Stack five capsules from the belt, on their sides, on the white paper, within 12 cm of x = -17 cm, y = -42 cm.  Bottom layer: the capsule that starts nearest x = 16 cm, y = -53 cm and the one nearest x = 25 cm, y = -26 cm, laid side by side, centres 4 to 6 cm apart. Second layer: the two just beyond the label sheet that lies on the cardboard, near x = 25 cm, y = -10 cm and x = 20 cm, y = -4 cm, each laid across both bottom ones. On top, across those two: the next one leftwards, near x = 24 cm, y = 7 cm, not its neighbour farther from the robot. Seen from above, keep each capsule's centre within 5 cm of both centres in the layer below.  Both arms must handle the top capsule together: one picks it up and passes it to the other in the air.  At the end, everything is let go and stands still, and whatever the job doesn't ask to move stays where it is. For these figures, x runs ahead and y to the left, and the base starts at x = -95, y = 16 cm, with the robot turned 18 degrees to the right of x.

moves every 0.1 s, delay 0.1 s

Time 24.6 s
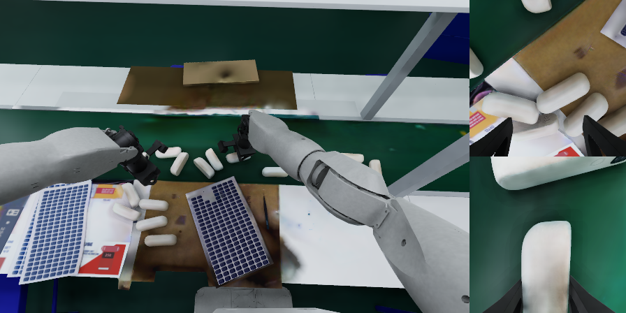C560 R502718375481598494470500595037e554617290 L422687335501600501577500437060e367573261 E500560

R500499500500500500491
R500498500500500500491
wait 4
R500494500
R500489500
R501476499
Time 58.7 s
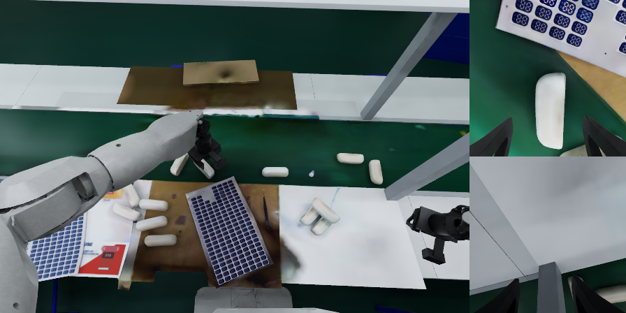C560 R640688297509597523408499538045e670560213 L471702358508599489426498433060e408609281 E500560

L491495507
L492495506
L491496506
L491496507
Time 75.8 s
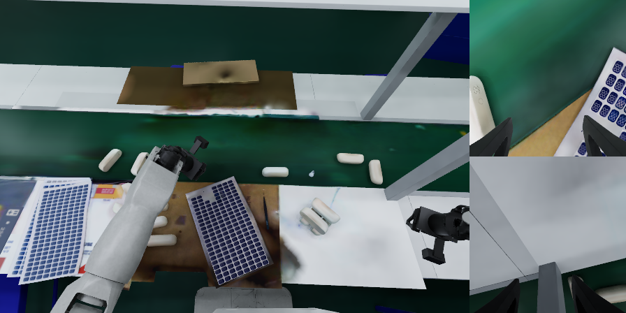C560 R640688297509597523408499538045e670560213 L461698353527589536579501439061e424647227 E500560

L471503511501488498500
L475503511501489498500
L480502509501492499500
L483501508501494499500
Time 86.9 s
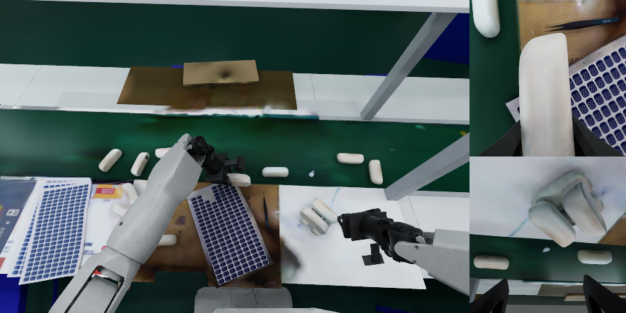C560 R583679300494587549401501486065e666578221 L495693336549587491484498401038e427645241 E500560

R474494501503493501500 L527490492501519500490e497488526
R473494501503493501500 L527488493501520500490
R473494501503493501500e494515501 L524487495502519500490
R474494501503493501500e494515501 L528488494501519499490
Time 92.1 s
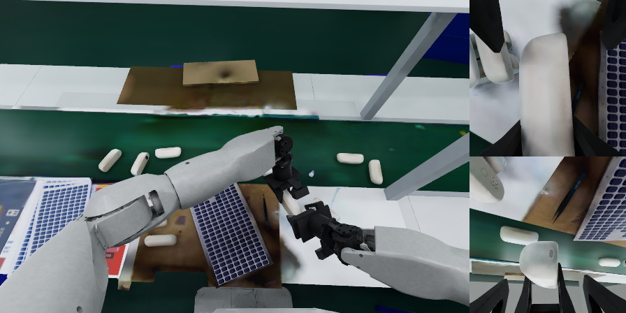C560 R544679304474579555410500457065e653602231 L539686316521586454410499457038e439625280 E500560

R498507508
R499508508
R499507507
R498506505
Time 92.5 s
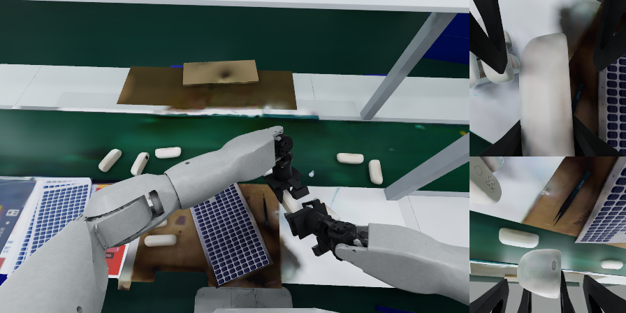C560 R543682306473579555410500457065e651605232 L539686316521586454410499457038e439625280 E500560

R499506506
R499505506
R499504506
R500502504500501500462
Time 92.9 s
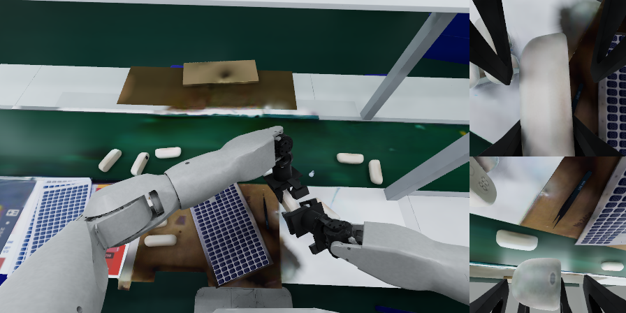C560 R542684308474579555410500457065e650607233 L539686316521586454410499457038e439625280 E500560

R501501502500501500462
R502499501500500500475
R500499500500500501491 L502498501
R500499500499500501491 L502498501
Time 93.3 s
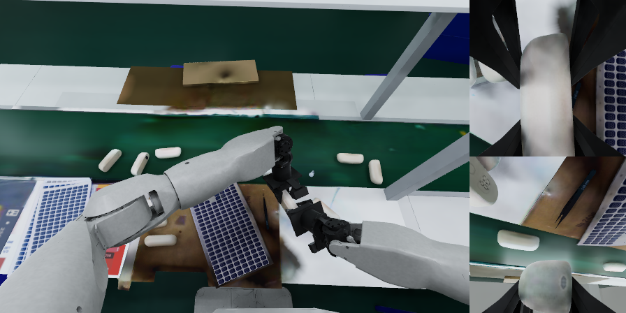C560 R542685308474579556410501457037e649607233 L538686316520586454410498457038e438625280 E500560

R500500499499500501491 L501498501
hold
hold
hold
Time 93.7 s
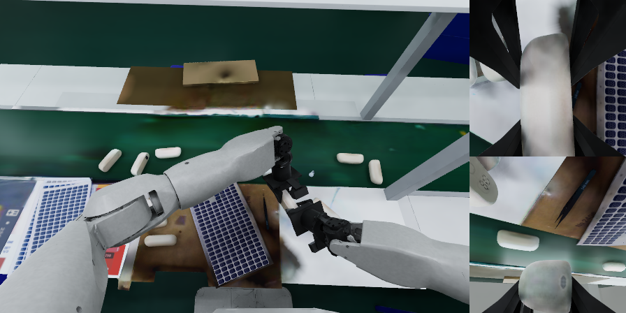C560 R542685309474579555410500457037e650607233 L538686316521586454410499457038e438625280 E500560

hold
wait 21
L500499500500500500524
L500499499500500500524
R501498501 L500498499500501501518
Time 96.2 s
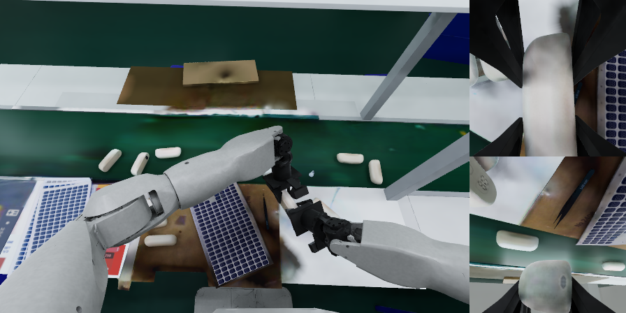C560 R542685308473579555410499457037e650607233 L539686316521587455410499456050e438624280 E500560

R501497503 L499500498
R501498502 L500500498
R501498501
R500498501 L499500498
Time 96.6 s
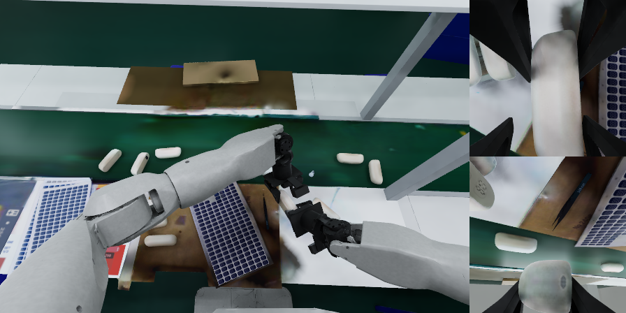C560 R542686308473580554410499457037e650607233 L539686317521587455410499457059e439624281 E500560

R500498501 L497492503
R500498501 L496484507
R500498500 L494474513
L494466518e487474521
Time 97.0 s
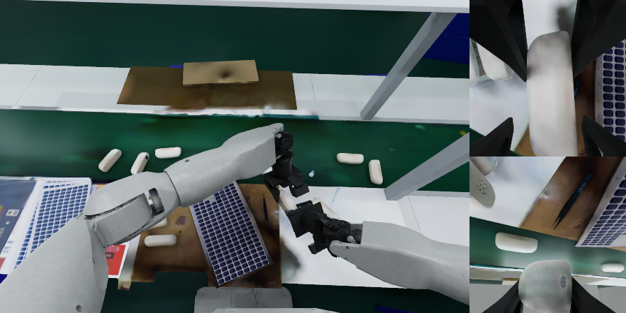C560 R542686308473580554410499457037e650607233 L538683317520586454409498458059e438623282 E500560

R507499500500508500490 L492465520e485469524
R515500500500516500490 L490466523
R516500498500520500490 L492471519
R513503494499519501490 L495478511
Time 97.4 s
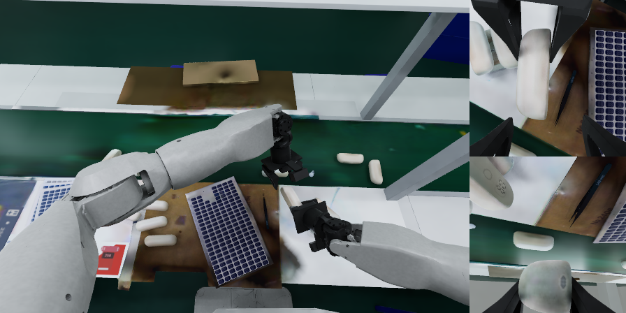C560 R549686310486579560403502475037e649609232 L535669326521587455410500457059e434614289 E500560

R508502494499519502490 L497489503e491479512
R508499497500519501490 L498497499e491479512
R508500496500519501490 L497497504
R507500497499519502490 L499491508
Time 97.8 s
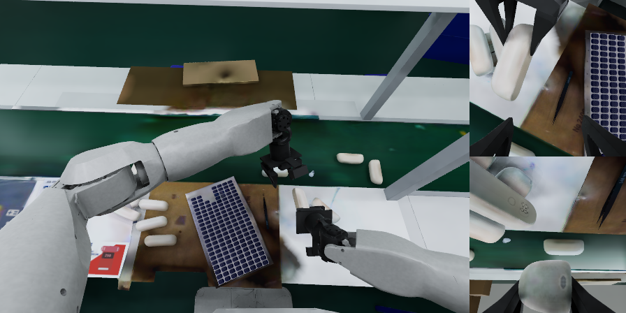C560 R553687308501579561400502499037e646612229 L535669324520586453409498458059e433610292 E500560

R508500497499519501490 L500495503
R509500498500519501490 Le495486507
R508501498500519501490 Le495483509
R509503497499520501490 L498496503
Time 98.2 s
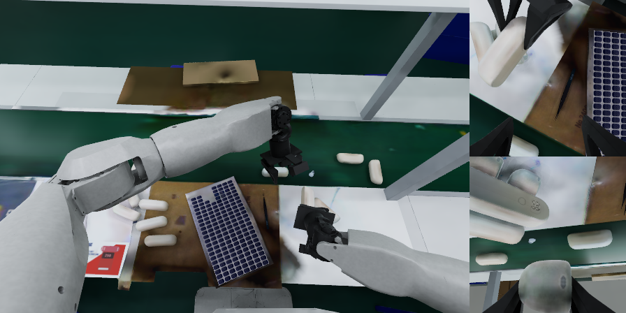C560 R557686308518579559404500529037e642618228 L534670324519586453409498458059e432607294 E500560

R510504497500520501490 L501492506
R509503498500519501490
R511504497500519500490 L499503496e496487506
R511504498500520501490e485514494 L500502497e496486507
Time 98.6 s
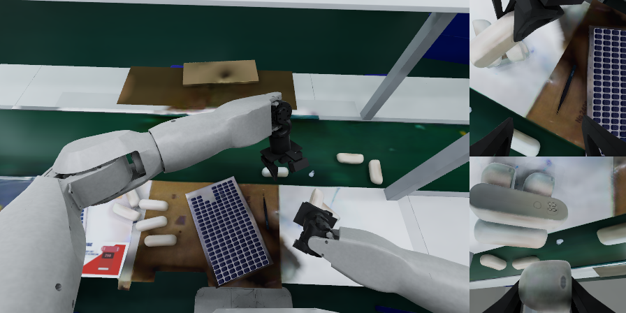C560 R562687307532579552414500552037e638623227 L535667327521587455410499457059e432604295 E500560

R512506498500519501490e485513493 L499498501
R512509497499518501490 L501493505
R508507497499511500490 L500497502
R504509498500504500490 L499501498
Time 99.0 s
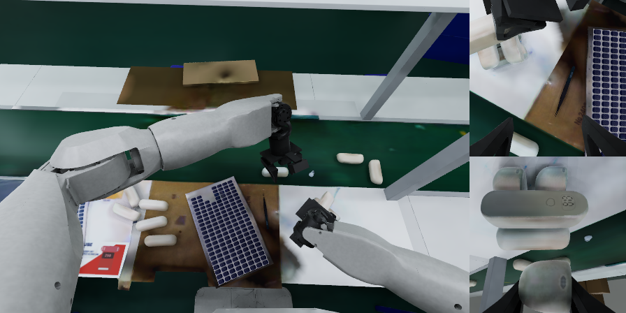C560 R567691307545579541431501573037e633627226 L535666327521587455410499457059e431602297 E500560

R504508500 L500502497e498490505
R505508500 Le498489505
R505507499 L499496502
R504507499 L501494503
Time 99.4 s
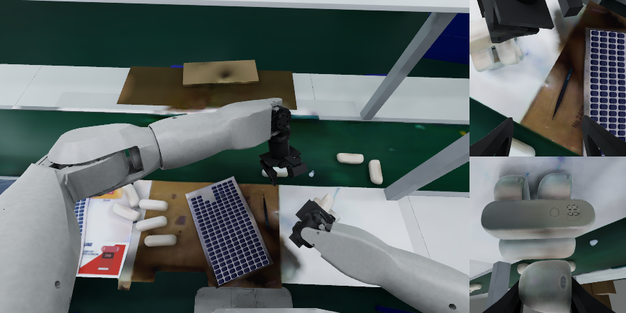C560 R568693307544579542431499573037e632628225 L534668325520587454409498458059e431600298 E500560

R504506499
R504506499 L499501498
R504506499 L499501498
R503503499e499500494
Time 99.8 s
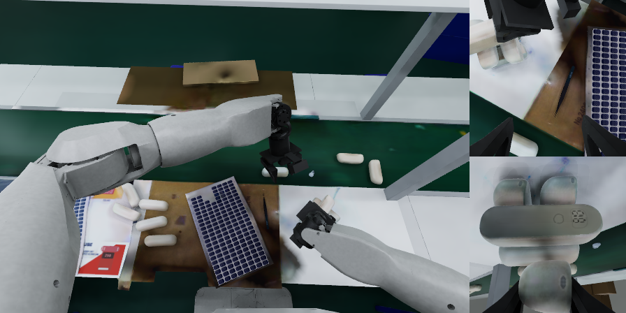C560 R569696307544579542431499573037e632628224 L534667326520587455410499457059e431600298 E500560

R502500499e499500494 L501498500
L501498500
hold
hold
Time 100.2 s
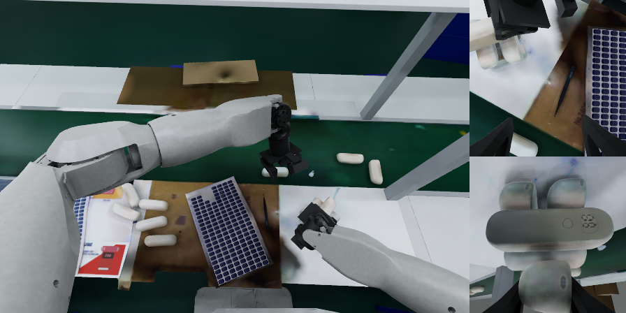C560 R570697306545579541432500574037e632629223 L534667326520587455410499457059e431600298 E500560

hold
hold
R497501501500497500490
R495504501500494500490
R497505501500496500490
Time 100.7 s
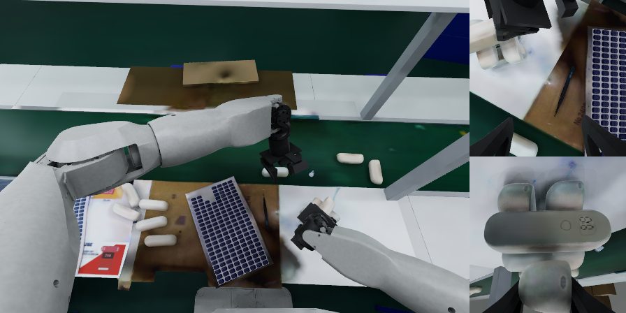C560 R569697306543579543430499572037e632629222 L534667326520587455410499457059e431600298 E500560

R500505499
R501502500500500500514
R500500501500500500513
R500500500500500500510
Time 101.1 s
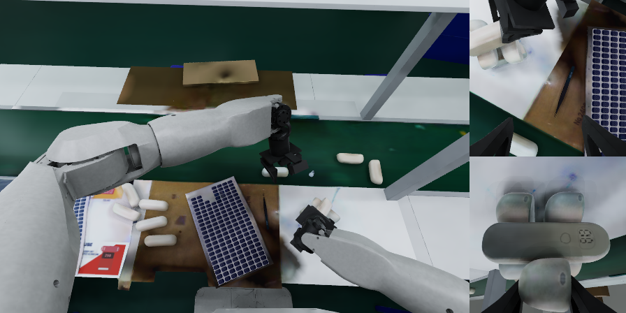C560 R569700306542579544428500569047e632629222 L534667326520587455410499457059e431600298 E500560

hold
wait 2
R499493498
R497487496
R494477493
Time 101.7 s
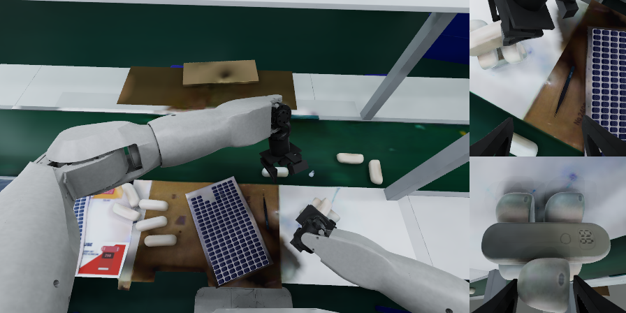C560 R569699305543579543429500570048e632629222 L534667326520587455410499457059e431600298 E500560

R490468491
R489461490
R488457490
R492471495e499500497
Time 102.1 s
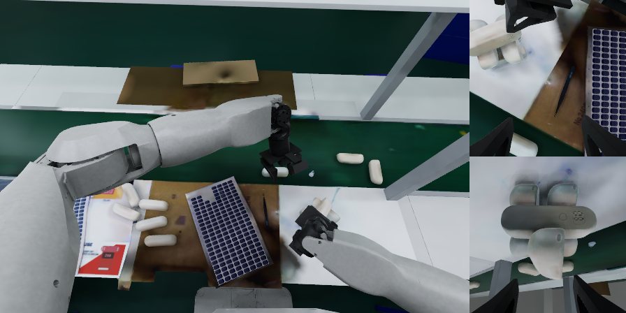C560 R565686301543580543429501570048e633628222 L534667326520587455410499457059e431600298 E500560

R497487500e498501495
hold
R499503495
R499501496
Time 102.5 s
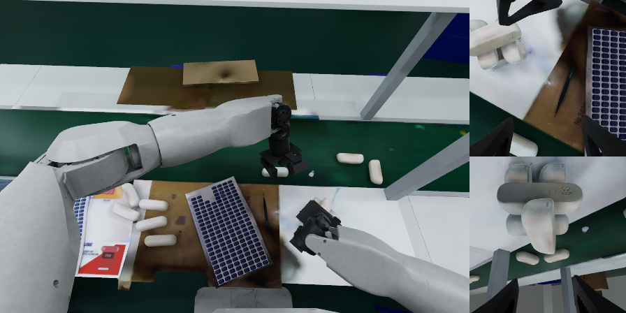C560 R564681302542579545429498570048e633628222 L534667326520587455410499457059e431600298 E500560

hold
hold
hold
hold
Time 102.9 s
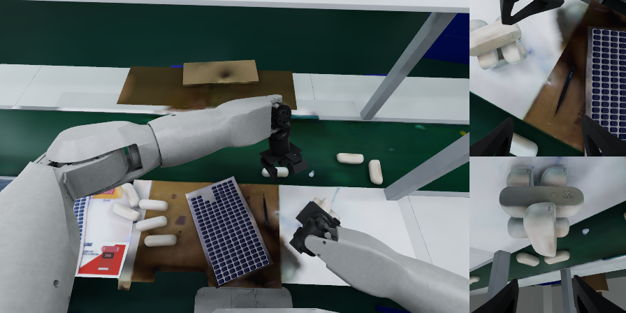C560 R564681302542579545429499570048e633628222 L534667326520587455410499457059e431600298 E500560

hold
hold
hold
hold
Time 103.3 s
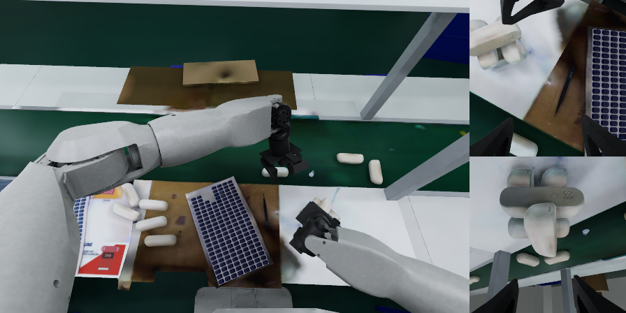C560 R564681302542579545429499570048e633628222 L534667326520587455410499457059e431600298 E500560

hold
hold
hold
hold
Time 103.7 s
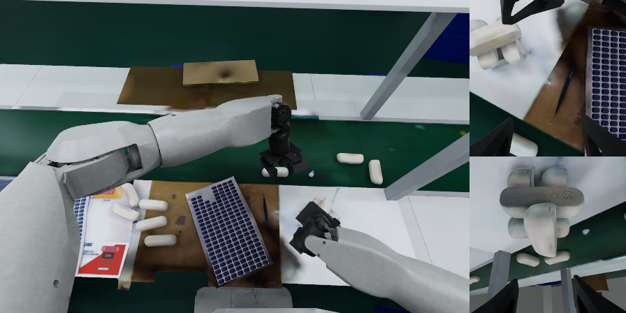C560 R564681302542579545429499570048e633628222 L534667326520587455410499457059e431600298 E500560

done
